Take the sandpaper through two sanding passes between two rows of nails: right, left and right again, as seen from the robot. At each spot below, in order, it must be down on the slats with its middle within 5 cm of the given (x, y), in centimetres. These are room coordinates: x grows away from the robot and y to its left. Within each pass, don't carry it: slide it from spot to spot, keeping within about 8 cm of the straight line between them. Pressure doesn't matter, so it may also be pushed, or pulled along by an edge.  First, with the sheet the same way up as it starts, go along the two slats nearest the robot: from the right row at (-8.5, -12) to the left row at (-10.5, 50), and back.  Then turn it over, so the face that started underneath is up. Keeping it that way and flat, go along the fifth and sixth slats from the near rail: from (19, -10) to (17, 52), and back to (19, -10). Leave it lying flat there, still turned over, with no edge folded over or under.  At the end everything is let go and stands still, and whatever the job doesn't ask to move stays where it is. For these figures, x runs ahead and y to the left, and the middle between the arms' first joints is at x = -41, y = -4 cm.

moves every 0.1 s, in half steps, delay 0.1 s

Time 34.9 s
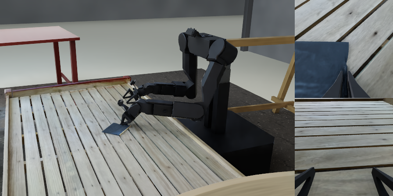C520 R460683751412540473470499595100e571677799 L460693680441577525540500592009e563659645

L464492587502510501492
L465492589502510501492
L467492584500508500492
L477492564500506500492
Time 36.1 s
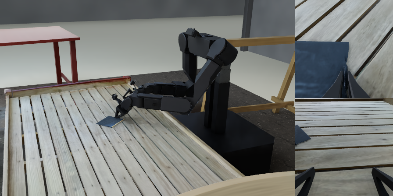C520 R460683751412540473470499595100e571677799 L450693704444577529546499589009e549656659

L489492536
L489492536e478484509
L492492533e479484505
L494492523497506501492
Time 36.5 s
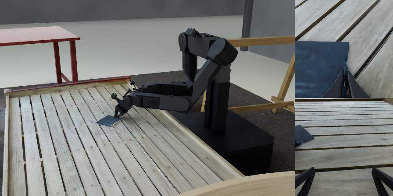C520 R460683751412540473470499595100e571677799 L448693708444577530547500588009e547655660

L495492513
L495492513
L495492513
L495492513
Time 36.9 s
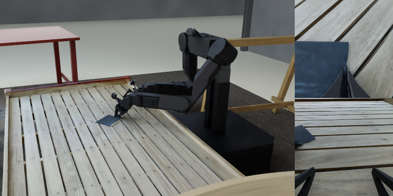C520 R460683751412540473470499595100e571677799 L448693708444578530547500588009e546654660

L496492511
L496492511
L497492509
L497492508
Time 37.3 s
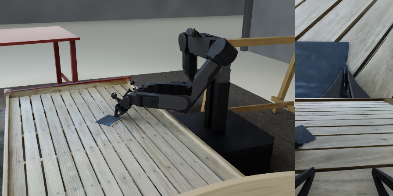C520 R460683751412540473470499595100e571677799 L448693710445578530548500588009e545654660

L497494503
L497496501
L497496501
hold
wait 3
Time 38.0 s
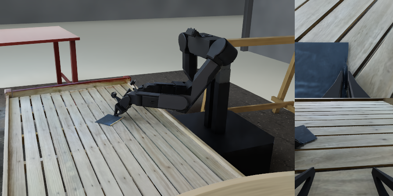C520 R460683751412540473470499595100e571677799 L448693710444577530548501588009e545654661

L500500500502500501522
L500500500502500501522
L501502498500500500517
hold
hold
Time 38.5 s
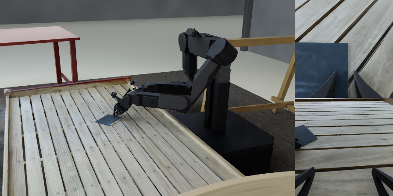C520 R460683751412540473470499595100e571677799 L448692710444577531548500588029e545654661

hold
hold
L512460491500500500508
L523418485500500500508
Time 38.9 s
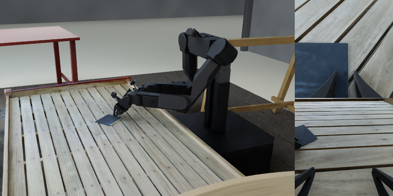C520 R460683751412540473470499595100e571677799 L449692710447579530548500588032e546654660

L540392478504500508512
L559408455502500507508
L548460462
L521492482
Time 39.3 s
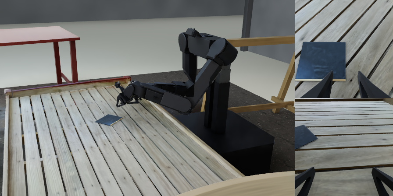C520 R460683751412540473470499595100e571677799 L456673705444576531549501587043e549655655

L508506496
L508510496
L508510496
L508510496
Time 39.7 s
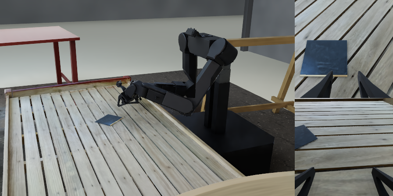C520 R460683751412540473470499595100e571677799 L456674705444577531549501587043e551656654

L507506498
hold
hold
hold
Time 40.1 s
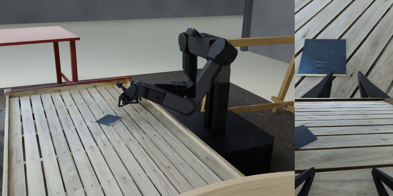C520 R460683751412540473470499595100e571677799 L457674706444577532549500587043e552656654

hold
hold
hold
hold
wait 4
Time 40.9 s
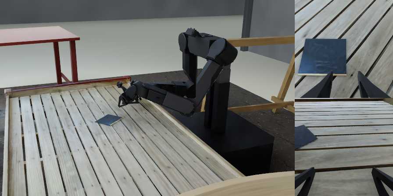C520 R460683751412540473470499595100e571677799 L457674705444577531549500587043e552656654

hold
hold
hold
hold
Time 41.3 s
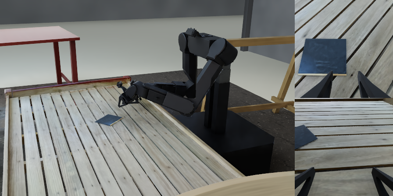C520 R460683751412540473470499595100e571677799 L457674705444577531549500587043e552656654

hold
hold
hold
hold
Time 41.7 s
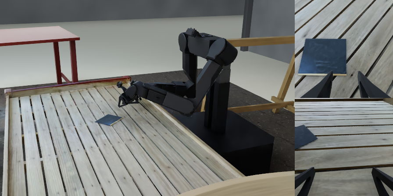C520 R460683751412540473470499595100e571677799 L457674705444577531549500587043e552656654

hold
hold
hold
hold
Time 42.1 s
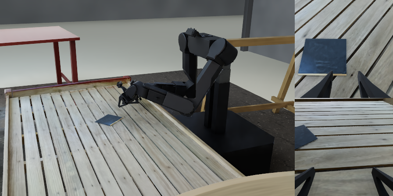C520 R460683751412540473470499595100e571677799 L457674705444577531549500587043e552656654

done
